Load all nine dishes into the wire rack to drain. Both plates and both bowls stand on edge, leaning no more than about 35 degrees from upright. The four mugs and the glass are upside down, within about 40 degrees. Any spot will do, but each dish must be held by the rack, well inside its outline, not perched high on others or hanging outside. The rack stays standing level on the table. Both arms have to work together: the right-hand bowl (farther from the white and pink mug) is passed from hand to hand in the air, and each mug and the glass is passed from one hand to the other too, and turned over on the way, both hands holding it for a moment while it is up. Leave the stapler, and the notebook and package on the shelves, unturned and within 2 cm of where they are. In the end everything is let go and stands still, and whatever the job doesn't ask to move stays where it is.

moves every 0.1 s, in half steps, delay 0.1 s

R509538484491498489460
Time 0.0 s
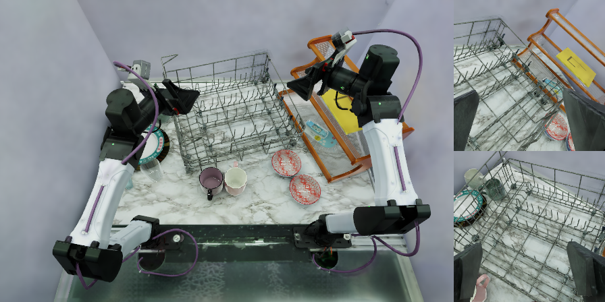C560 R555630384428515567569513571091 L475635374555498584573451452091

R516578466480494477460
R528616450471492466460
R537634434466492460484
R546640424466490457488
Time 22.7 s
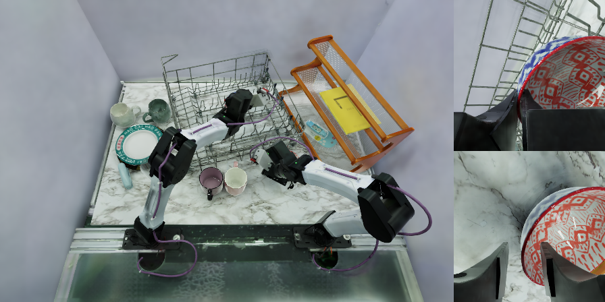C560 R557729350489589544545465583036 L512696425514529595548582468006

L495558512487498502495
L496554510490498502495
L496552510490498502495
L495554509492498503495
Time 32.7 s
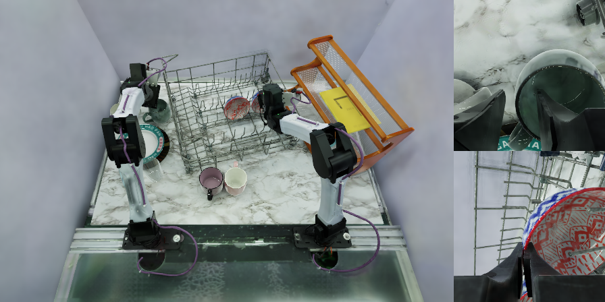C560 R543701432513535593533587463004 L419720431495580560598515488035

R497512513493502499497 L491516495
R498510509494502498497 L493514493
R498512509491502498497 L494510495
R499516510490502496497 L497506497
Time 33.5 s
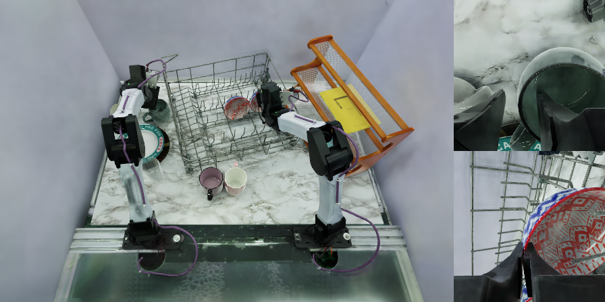C560 R541703435513536592532586461004 L418722430494580559598516489035

R501512501493500496497
R499512501493500496497
R499512501493500496497
R500512500493500496497
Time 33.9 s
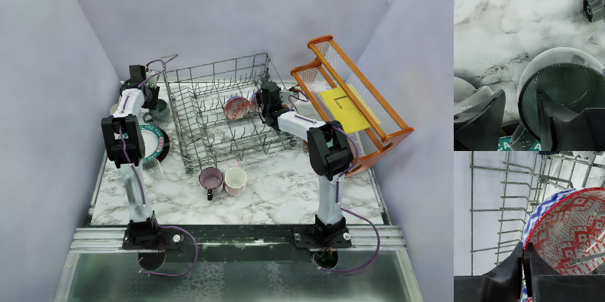C560 R541703435514537592533586461004 L418722430494580559598516489035

R501512499494500498497
R501512499
R501512499
R501512499
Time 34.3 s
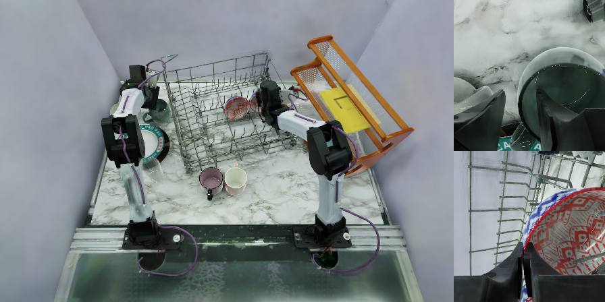C560 R541703435514538591533585460004 L418722430494580559598516489035

R501512499
R501510499
R500510497
R500510497
R501510496
R503510497
R501510496
R500510497
R500510497
R503510497
R503510497
R500510497
R500510497
R500510497
R503508497497500500517 L501502499499500499464
R500510497497500500517 L501500499499500499464
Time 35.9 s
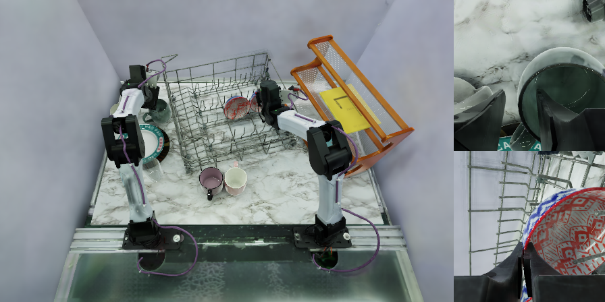C560 R541703435514538591533585459005 L418722430494580559598516489029

R505502473494500498515 L497478492494502498477
R511480451497500497500 L496454486488504495494
R513454437 L492418482490504491494
R519424431 L488386489498504487494
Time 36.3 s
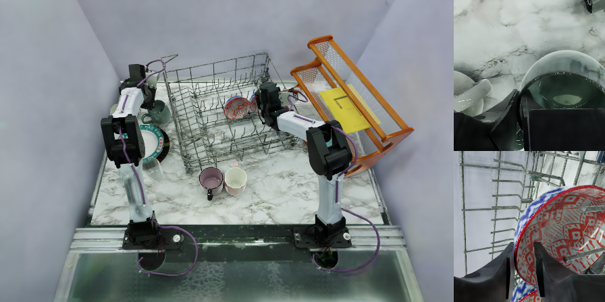C560 R541705433513540591533584458021 L418720428494583556598515488007

R497384428504492504540 L481370470504502477494
R476342428515482513540 L480364447505498470494
R435310426533466529534 L484352422507492458494
R393290424548452542507 L491320414516486452494
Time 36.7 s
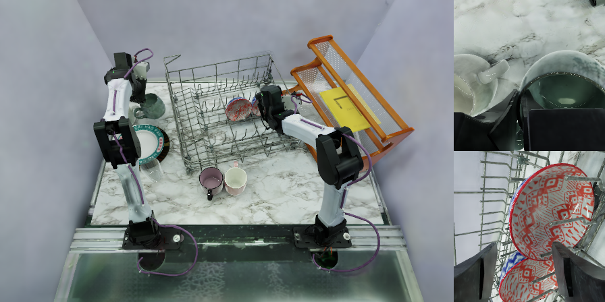C560 R541701422510548587537580452061 L413707424501585553599506489007

R371308423553442549500 L518290422528482447494
R364326425551438551500 L544278432535480443494
R367336424551438554500 L582288444534480437494
R369332421553436555500 L608304454528482432494
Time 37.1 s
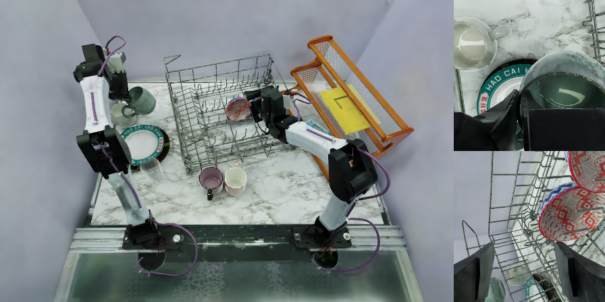C560 R524688410481538590534589469065 L410684411511580559599486502007

R373320414556436558500 L625332461520484427494
R375308408557436559500 L634350464514484424494
R382304404556436560500 L641388465500486422494
R388308398556438560500 L648412466491490423494
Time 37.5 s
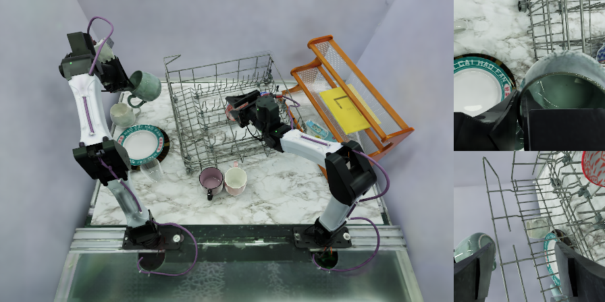C560 R505682399450524583524596486065 L422664406524571567590458512007

R401326401552442556500 L646436471483492423494
R412350406547446550500 L637454475476492425494
R432380423538456542500 L630470474470494425494
R447396439533466535500 L626482475464494426494
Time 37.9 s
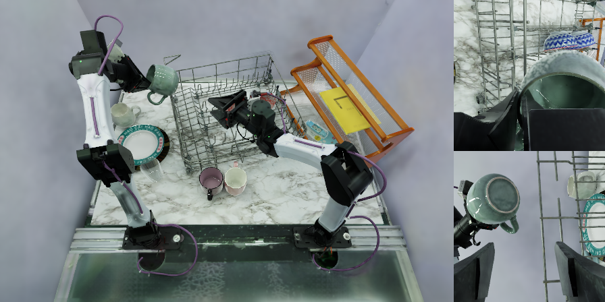C560 R489670388428503569507600502065 L441661403540568561573436524007

R469396457530478532500 L623482476463496430494
R488388468530486529500 L619476480465496431494
R499384477529492528500 L611470483471498437494
R503386481528494525500 L602470484472500441494
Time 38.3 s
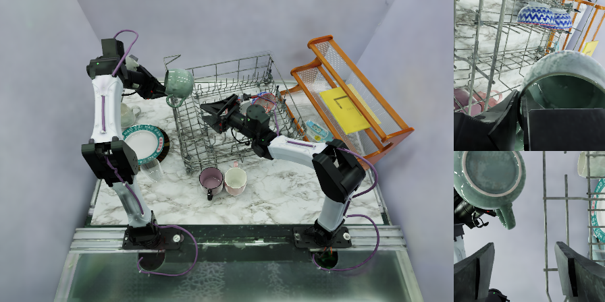C560 R483671383421500561502600504065 L456666399555569547551427545007

R505390483527496524500 L583464485480502450494
R503390484527496524500 L570458487487504457494
R505394486527496524500 L552454490498506466494
R506402487524498521500 L538454491504506474494
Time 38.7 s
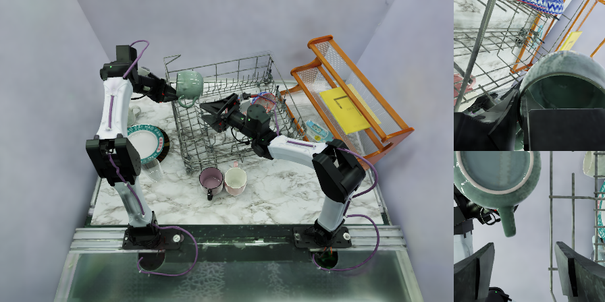C560 R483668383420496560500600506065 L465669398564566539537428559007

R508424488519498517500 L529450491509508478494
R508446488512500511500 L526446491512508481494
R505466491507500507500 L526446491513510482494
R503486497 L525448490512510484494
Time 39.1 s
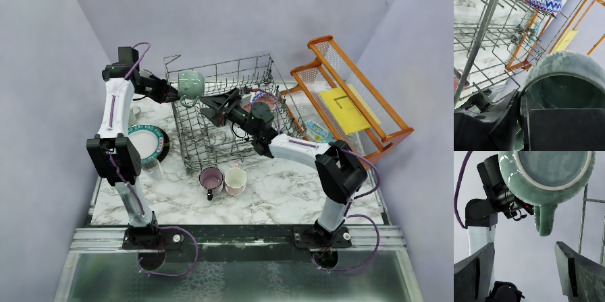C560 R483658381420485559492599515065 L466670398566565538534429561007

L524450491512510484494
R499514504 L521458492509508487494
R499514504 L514468496508506491494
R499514504 L507478498505504494494
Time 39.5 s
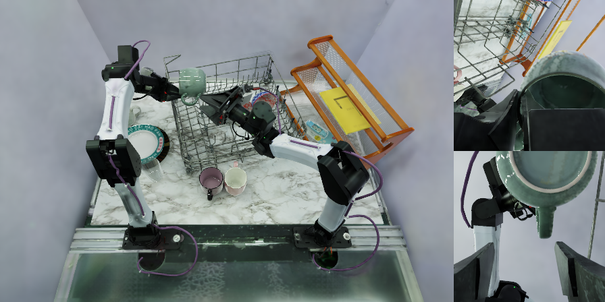C560 R484655381421482558490598517065 L468665397570560538532425558007

R499514504 L501488501
R499514504
R499514504 L497504503
R499514504 L496508502
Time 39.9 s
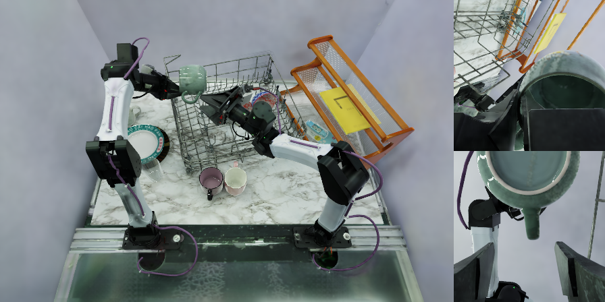C560 R484655381421482558490598517065 L470662397573557539531423555007

R499512504 L496508502
R500510503 L496508502
R500510503 L499508501
R499508501 L499508501
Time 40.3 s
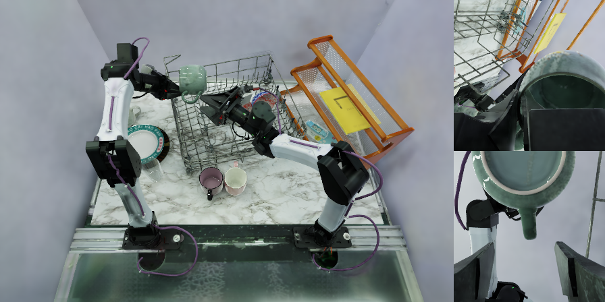C560 R484656381420483558491598516065 L470662397573557539531423555007

R499506501 L499508501
R499506501 L499508501
R500506503 L499506501
R499506501 L499506501
R499506501 L497506503
R499506501 L499506501
R499506501 L499506501
R483508507501500501500 L499506501
R467510511503500500500 L499506501
R468506512 L499506501
R467492513507500501500 L499506501
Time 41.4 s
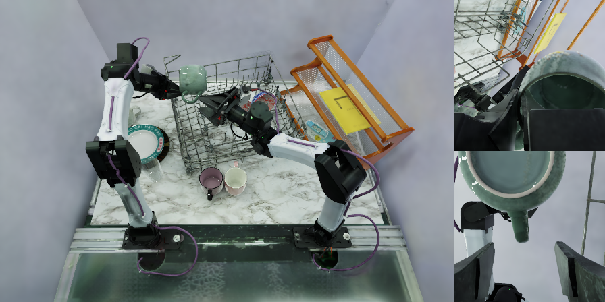C560 R481659382420485558492599515065 L470662397573557539531423555007

R474480514509502502500 L499506501
R476474518510502504500 L499506501
R477482517510502501500 L499506501
R481492512507502498500 L499504501
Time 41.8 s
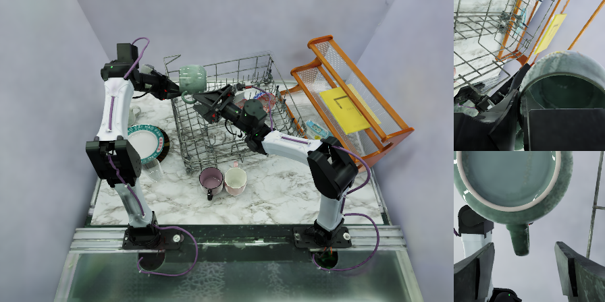C560 R477657384420482557490598516065 L469663397572557539531423555007

R482494511507502498500 L500504500
R484492509507502498500
R482492511507502498500
R481494512507502498500
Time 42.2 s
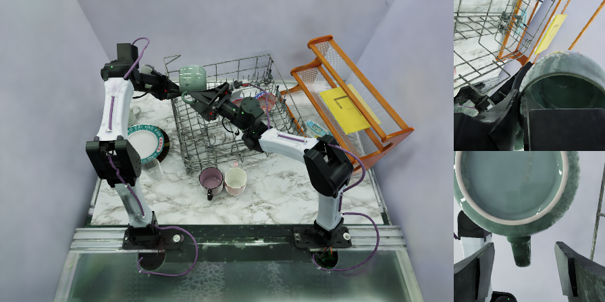C560 R475656386420481557490598518065 L469663397572557539531423555007

R486496509507502498500
R490498505504502498500
R493498502
R494496500
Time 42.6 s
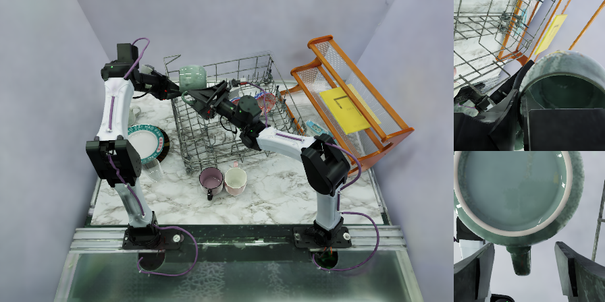C560 R474656387420481556490598518065 L469663397572557539531423556007

R494496500
R496496502
R496496502
hold
hold
